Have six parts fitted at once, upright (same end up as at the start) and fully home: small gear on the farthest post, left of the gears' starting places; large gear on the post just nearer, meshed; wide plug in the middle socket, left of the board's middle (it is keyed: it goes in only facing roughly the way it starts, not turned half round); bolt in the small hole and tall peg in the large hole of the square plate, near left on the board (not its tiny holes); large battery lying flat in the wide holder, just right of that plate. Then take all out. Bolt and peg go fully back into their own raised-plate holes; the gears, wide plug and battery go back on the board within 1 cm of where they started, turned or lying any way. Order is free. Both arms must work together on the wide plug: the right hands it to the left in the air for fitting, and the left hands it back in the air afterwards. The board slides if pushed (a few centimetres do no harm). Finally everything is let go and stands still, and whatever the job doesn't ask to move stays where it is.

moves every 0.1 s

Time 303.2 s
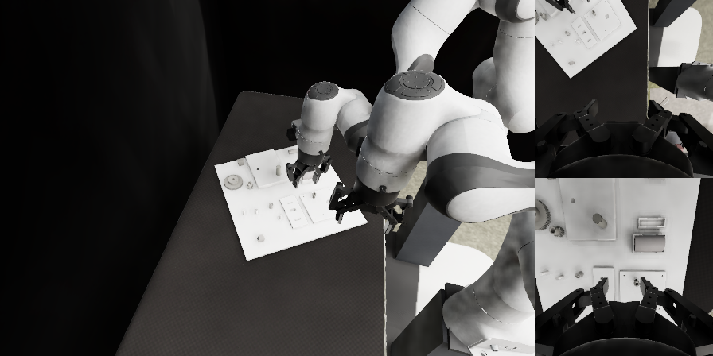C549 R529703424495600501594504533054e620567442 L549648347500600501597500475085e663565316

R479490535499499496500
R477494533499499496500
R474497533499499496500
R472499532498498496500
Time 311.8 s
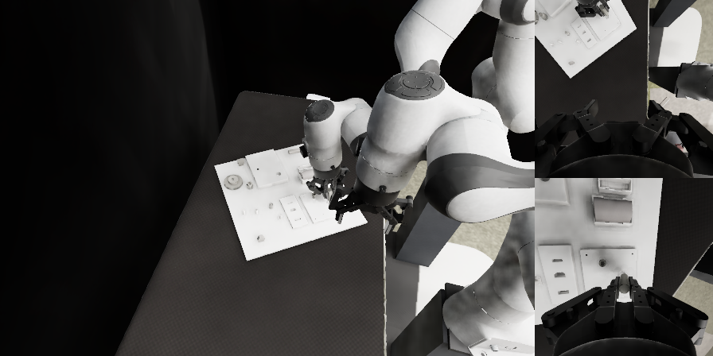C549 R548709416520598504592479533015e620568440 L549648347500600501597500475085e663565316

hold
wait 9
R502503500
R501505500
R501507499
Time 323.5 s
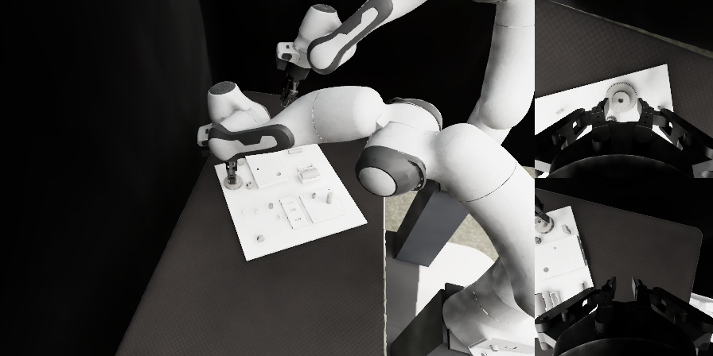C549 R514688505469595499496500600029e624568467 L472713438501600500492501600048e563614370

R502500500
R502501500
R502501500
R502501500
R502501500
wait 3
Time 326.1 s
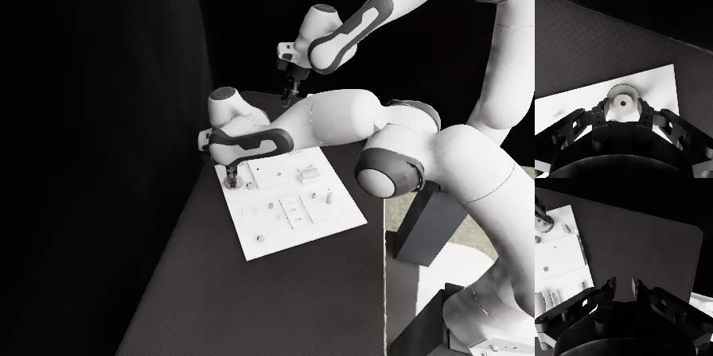C549 R515688505469595499496500600029e624568467 L472716437501600500491500600048e563614369

hold
hold
L500499500500501500460
L500499500500501500460
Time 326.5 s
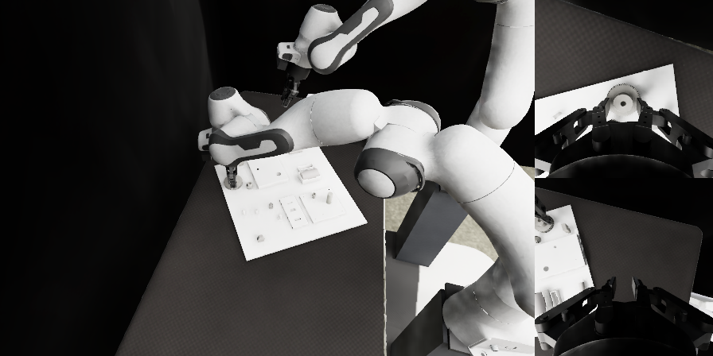C549 R515688505469595499496500600029e624568467 L472716437501600500492500600041e563614369

L500499500500500500460
L500499500500500500463
L501500499500500500469
L501500499500500500469
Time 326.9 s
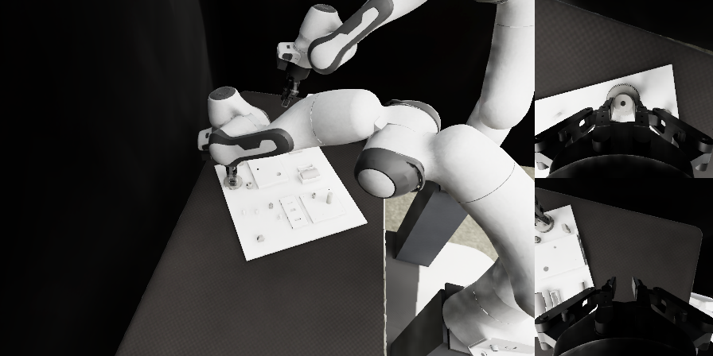C549 R515688505469595499496500600029e624568467 L472716437500600500492500600031e563614369

L501500499500500500469
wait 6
L501495499
L501490499
L501482499
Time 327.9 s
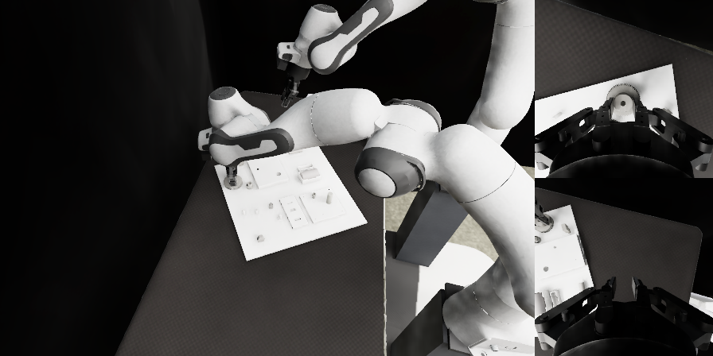C549 R515688505469595499496500600029e624568467 L472715437500600500492500600031e563613369

L501475500
L507471491499500498490
L514471482497500496490
L523478469496500494490
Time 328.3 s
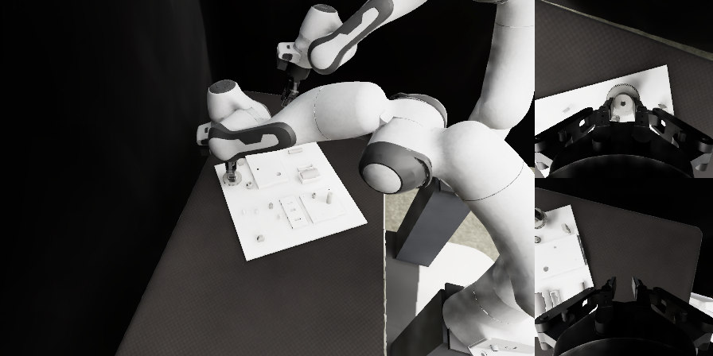C549 R515688505469595499496500600029e624568467 L472709435500600500492500600031e564609368

L529485460496500493490
L530491459496500494490
L532494456496500494490
L532494458497500495490
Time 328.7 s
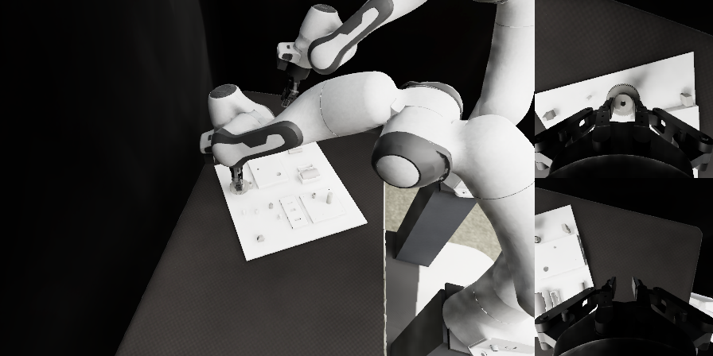C549 R515688505469595499496500600029e624568467 L479708424506600496492504600031e567599363

L530494462497500496490
L523493472498500497490
L520494477
L516495482499501498490
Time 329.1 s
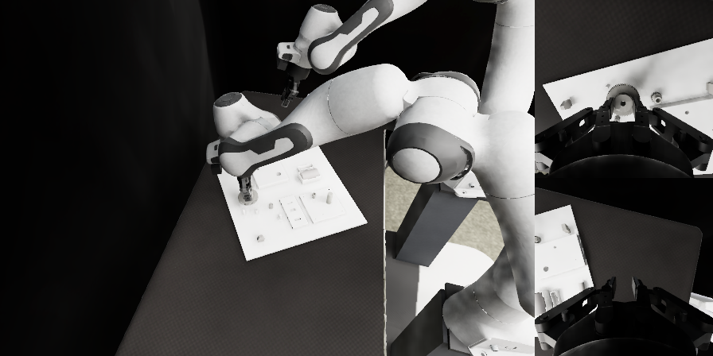C549 R515688505469595499496500600029e624568467 L486708415510599494492507599031e569592359

L514496484
L511496486
L508496489
L506496491500500500490
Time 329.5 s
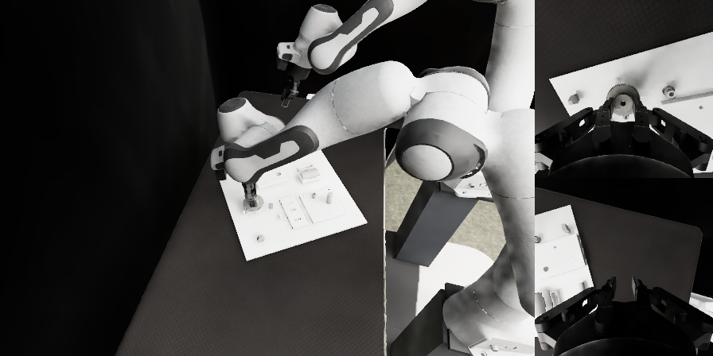C549 R515688505469595499496500600029e624568467 L490708410512599493493508599031e571589358

L505495493
L504495494500500499490
L503495494
L502495496
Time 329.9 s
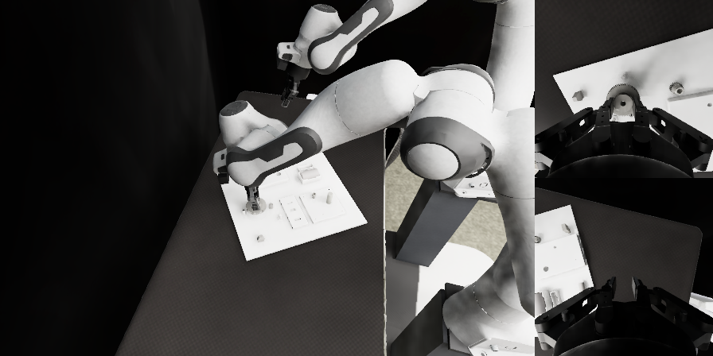C549 R515688505469595499496500600029e624568467 L492709407513599493492508599031e572587357

L500495498
L499495501
L497495503
L497495503
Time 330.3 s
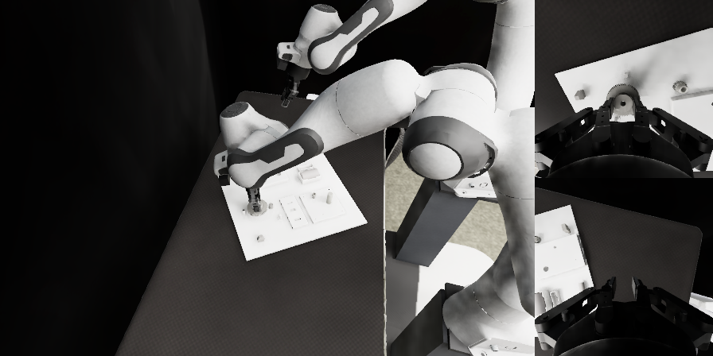C549 R515688505469595499496500600029e624568467 L493709406513599493492509599031e572586356

L496495504
L496495504
L497495503
L497496503
L498498502
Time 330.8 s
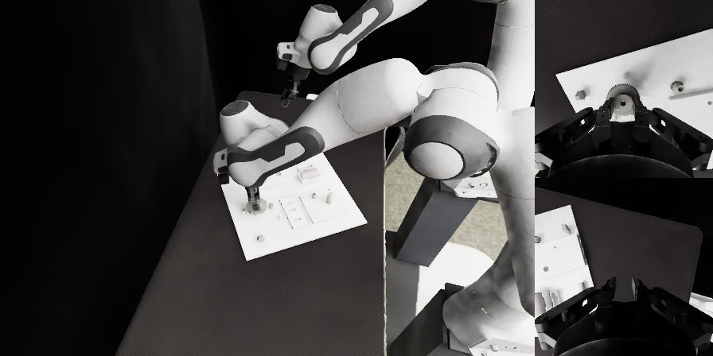C549 R515688505469595499496500600029e624568467 L492707406513599493493508599031e573586356

L498499502
L499501502
L499501502
hold
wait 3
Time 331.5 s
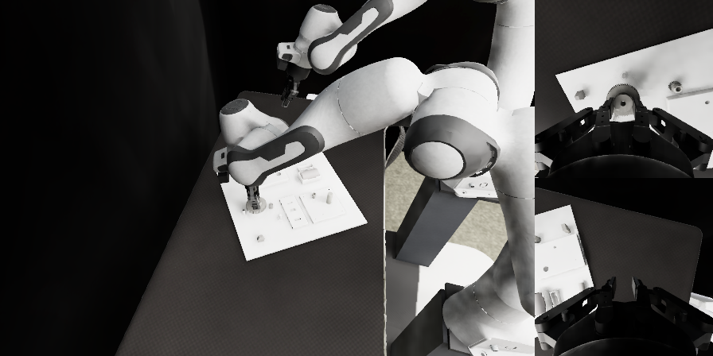C549 R515688505469595499496500600029e624568467 L492707407512599493493508599031e573586356

L499502500
L499502499
hold
hold
hold
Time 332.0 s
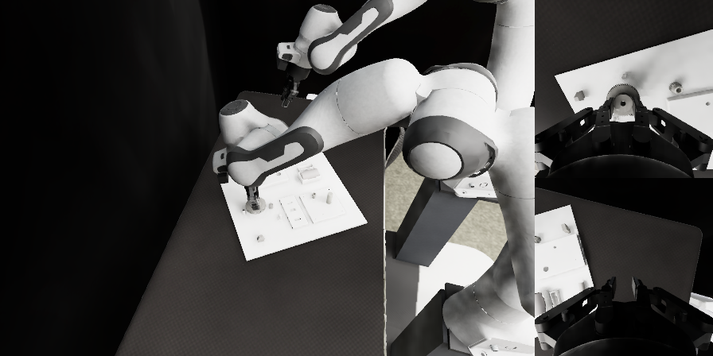C549 R515688505469595499497500600029e624568467 L492708407512599493493508599031e572586356

hold
hold
hold
hold
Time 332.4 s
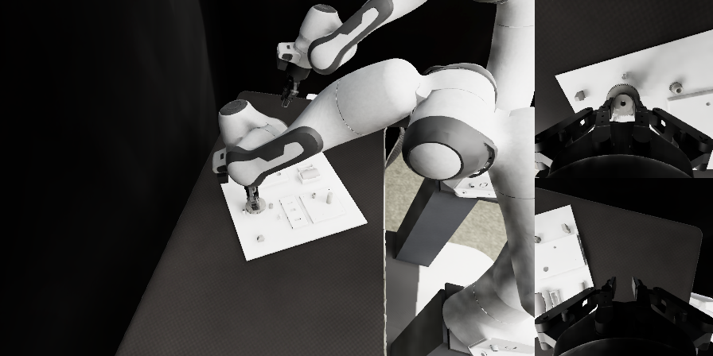C549 R515688505469595499497500600029e624568467 L492708407513599493493508599031e572586356

hold
L501501500
L501503500
L501505500
L501506500
L500507500
L500507500
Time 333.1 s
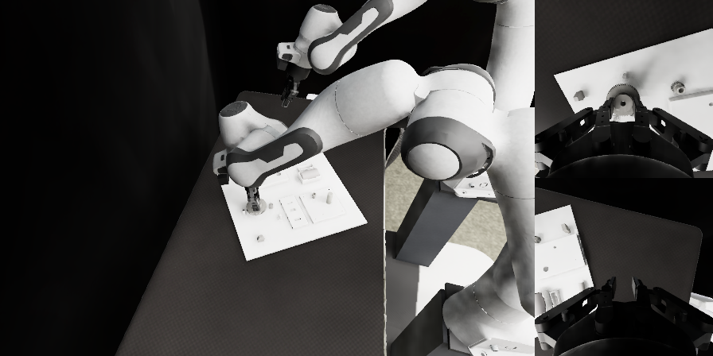C549 R515688505469595499497500600029e624568467 L492709407513599493493508599031e572587357

L499507501
L498507501
L496507502
L495507503
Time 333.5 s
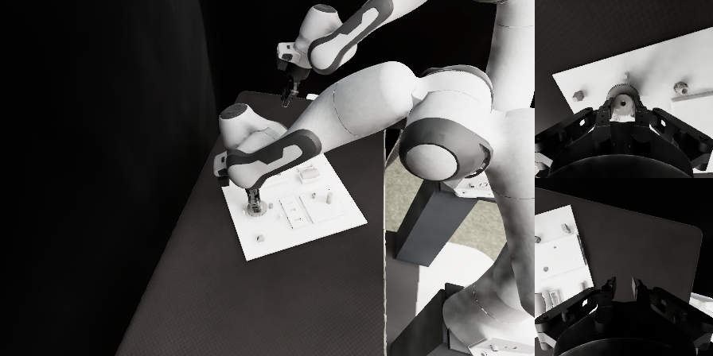C549 R515688505469595499497500600029e624568467 L493710406514599492493509599031e571587357

L494507503
L494507504
L495505503
L495504503
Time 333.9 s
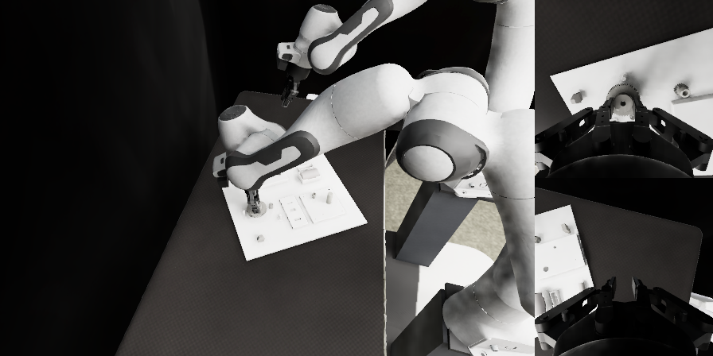C549 R515688505469595499497500600029e624568467 L492712407514599492493509599031e571589357

L496503503
L496502503
L497502502
L497502502
L498502501
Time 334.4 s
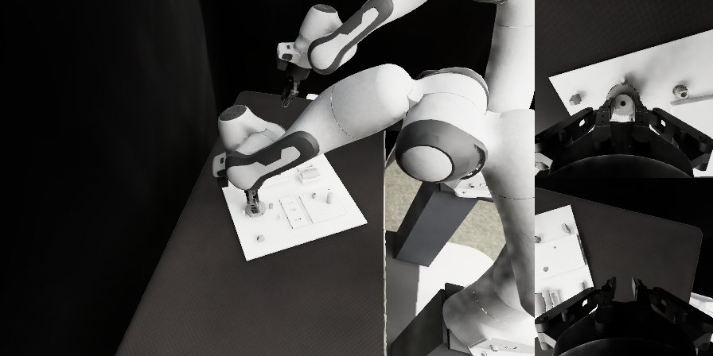C549 R515688505469595499497500600029e624568467 L491712407513599492493509599031e571589357

L499502501
L499502501
L498502501
L499502501
L499503501501500503490
L500504500502500504490
L500505500504500507490
L501506500505500509490
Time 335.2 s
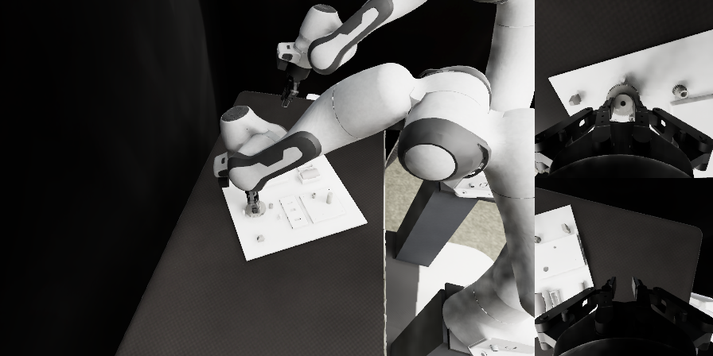C549 R515688505469595499497500600029e624568467 L492712407511599494493507599031e571588357

L501508500506500510490
L501509500506500511490
L501510499505500509490
L502508499504500507490
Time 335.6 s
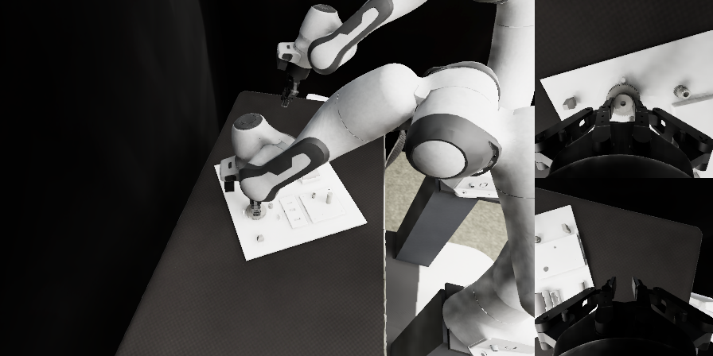C549 R515688505469595499497500600029e624568467 L492715407502600499492501600031e573585356

L502502499503500504490
L502499499
L502500499
L502502499
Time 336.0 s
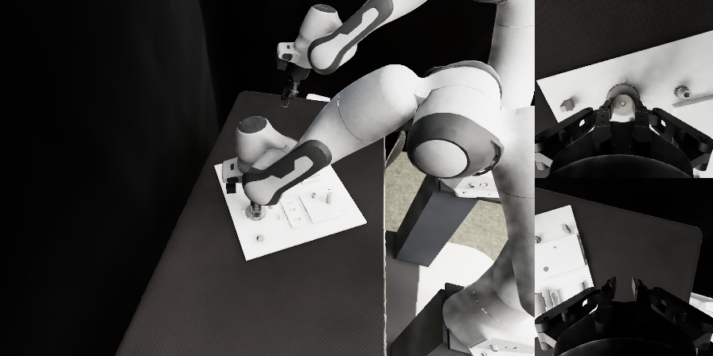C549 R515688505469595499497500600029e624568467 L492716407500600500492500600031e573585356

L502502499
L502502499
L502502499
L502502499
L502502499
L502502499
L502502499
L502502499
L501500500500500501516
L500499500500500501516
